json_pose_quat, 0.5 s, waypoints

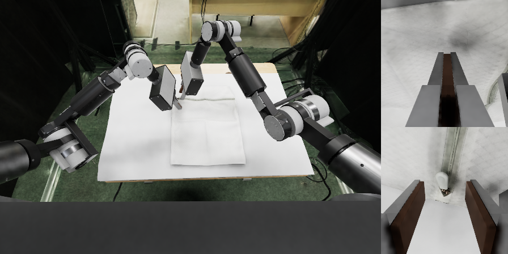R 642 28 47, -1 30 -95, -99 -16 -4, 29. L 585 40 34, -1 -42 -91, 100 -7 2, 0. Base. Head 0 60. Camera 136 0 650, 50 -1 -87, 0 -100 1
{"right": {"position": [0.642, 0.028, 0.047], "rotation": [0.113, -0.753, 0.640, 0.103], "gripper": 0.029}, "left": {"position": [0.585, 0.040, 0.034], "rotation": [0.151, 0.717, 0.664, -0.150], "gripper": 0.000}, "base": [0.000, 0.000, 0.000], "head": [0.000, 1.048]}

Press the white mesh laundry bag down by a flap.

{"right": {"position": [0.644, 0.029, 0.045], "rotation": [0.117, -0.748, 0.645, 0.106]}, "base": [0.000, -0.001, 0.000], "head": [0.000, 1.047]}
